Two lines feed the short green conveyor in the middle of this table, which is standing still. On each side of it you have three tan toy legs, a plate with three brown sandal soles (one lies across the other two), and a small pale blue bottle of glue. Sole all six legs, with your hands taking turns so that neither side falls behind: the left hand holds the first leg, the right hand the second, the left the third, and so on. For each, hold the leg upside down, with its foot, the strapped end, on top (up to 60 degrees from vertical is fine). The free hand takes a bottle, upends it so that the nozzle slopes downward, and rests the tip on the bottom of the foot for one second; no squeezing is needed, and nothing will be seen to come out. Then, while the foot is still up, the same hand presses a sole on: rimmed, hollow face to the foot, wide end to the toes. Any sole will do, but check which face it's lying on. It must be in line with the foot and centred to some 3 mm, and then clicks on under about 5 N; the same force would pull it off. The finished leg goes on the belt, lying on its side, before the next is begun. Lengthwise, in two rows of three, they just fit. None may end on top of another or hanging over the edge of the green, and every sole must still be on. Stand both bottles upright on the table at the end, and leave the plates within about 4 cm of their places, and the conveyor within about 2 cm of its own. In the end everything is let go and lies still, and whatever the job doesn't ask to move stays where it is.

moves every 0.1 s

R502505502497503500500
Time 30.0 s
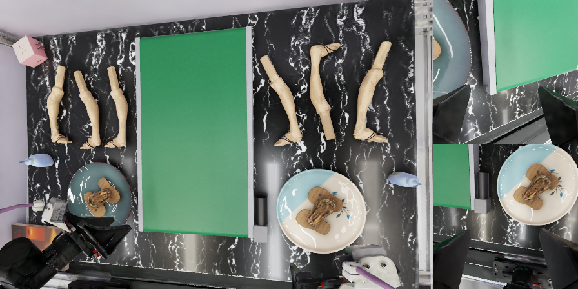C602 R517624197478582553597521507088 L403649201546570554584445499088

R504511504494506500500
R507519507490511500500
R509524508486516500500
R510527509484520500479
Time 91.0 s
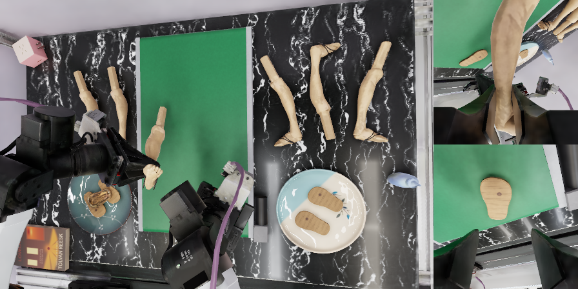C602 R465652205497600504589505455067 L435631238553585506559458569020

R497497487495500498500
R500495488495500498500
R501494489496500498500
R501494490496499498500
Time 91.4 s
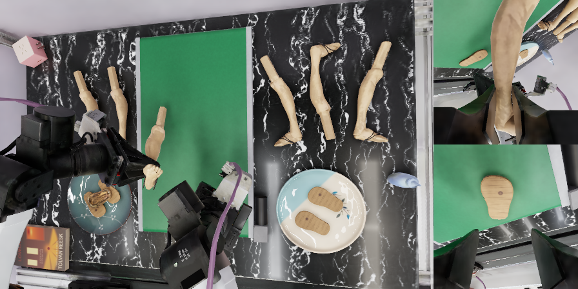C602 R464653204497600503589504455067 L435631238553585506559458569020

R501494490496499498500
R502494490496499498500
R503497491496500498500
R504499493497500498500
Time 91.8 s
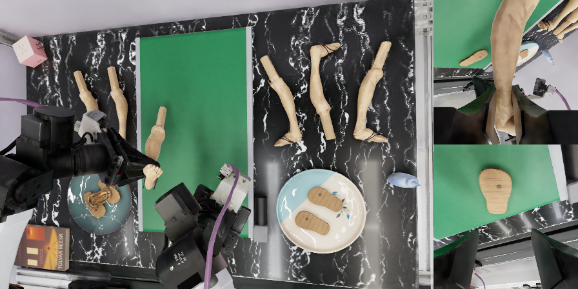C602 R464651202498600501589502455067 L435631238553585506559458569020

R503500496
hold
hold
hold
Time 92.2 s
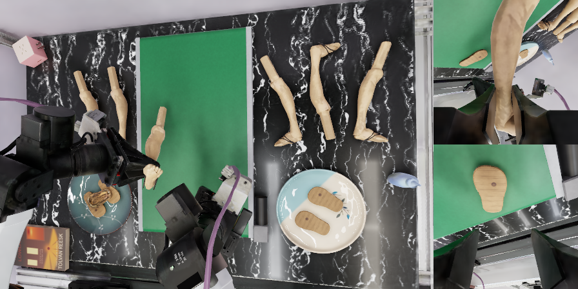C602 R464651201499600499589500455067 L435631238553585506559458569020

hold
R496510508
R493519514500499500500
R493519514
R494521514
R495518512503498502500
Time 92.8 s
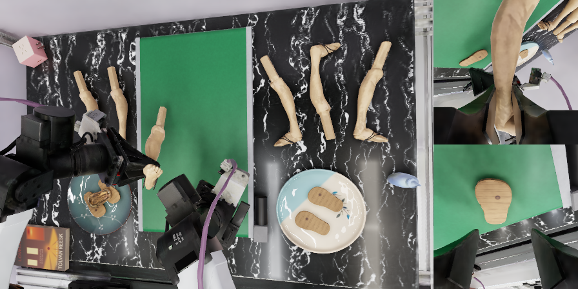C602 R463657203501600497589497455067 L435631238553585506559458569020

R496517512503498502500
R498519510502498502500
R500520507
R502519504
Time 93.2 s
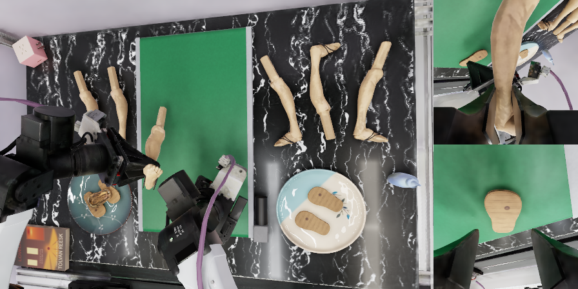C602 R461661205500600498590499455067 L435631238553585506559458569020

R503517503
R503516502
R504516502
R504516502
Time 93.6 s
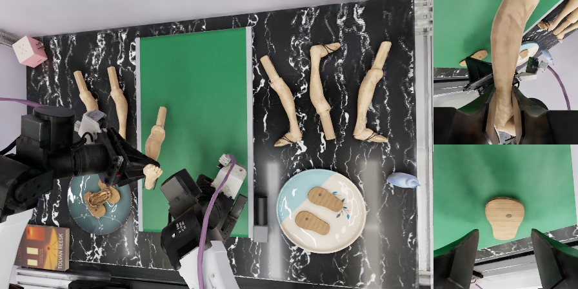C602 R461664206500600499590500456067 L435631238553585506559458569020

R504513502
R504510501
R504508501
R504507501
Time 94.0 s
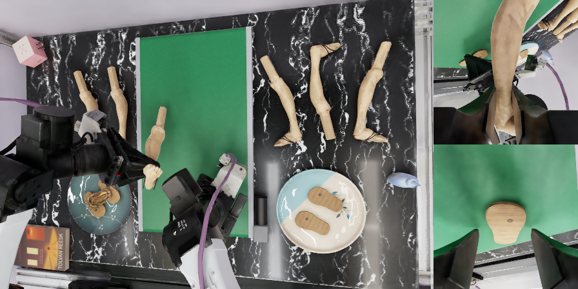C602 R461665206499600499590500456067 L435631238553585506559458569020

R505506500
R505506500
R504505500
R502503501
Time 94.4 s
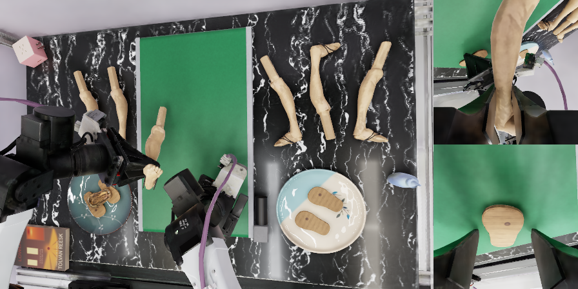C602 R462667205500600498590500457067 L435631238553585506559458569020

R501501502
hold
hold
hold
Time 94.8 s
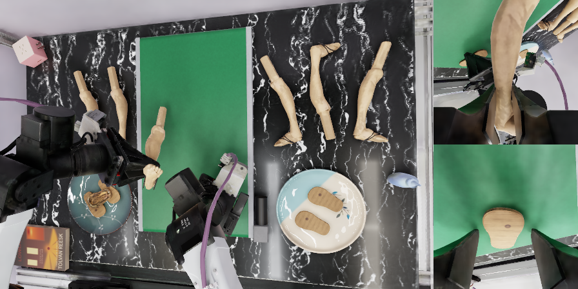C602 R462667206499600499590500457067 L435631238553585506559458569020

hold
R500500500500500500460
R500499500500500500460
R500500500500500500460
